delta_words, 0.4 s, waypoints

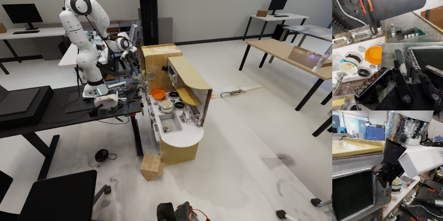R -287 676 1425, 31 95 0, -2 1 100, 22. Camera 999, 0 67 74, 100 0 0

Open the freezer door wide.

R left 49 away 11 cw 8 close 22
